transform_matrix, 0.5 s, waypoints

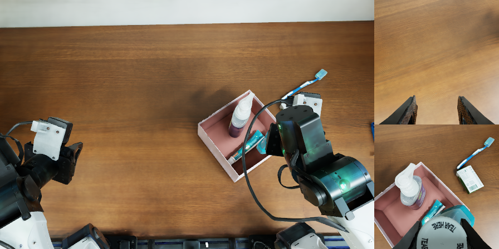R 251 -207 282, 70 -9 -71, -14 -99 -1, 31. L 224 272 250, 70 -24 -68, -32 -95 0, 35. Camera -1 7 920, 37 0 -93, -1 -100 -1
right matrix: 0.698 -0.139 0.703 0.251 -0.106 -0.990 -0.090 -0.207 0.708 -0.011 -0.706 0.282; gripper: 0.031
left matrix: 0.640 -0.321 0.698 0.224 -0.216 -0.947 -0.238 0.272 0.738 0.002 -0.675 0.250; gripper: 0.035

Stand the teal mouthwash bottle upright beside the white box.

right matrix: 0.718 0.035 0.696 0.255 0.012 -0.999 0.038 -0.271 0.696 -0.019 -0.717 0.285; gripper: 0.019
left matrix: 0.640 -0.322 0.697 0.224 -0.216 -0.947 -0.239 0.272 0.737 0.003 -0.675 0.250
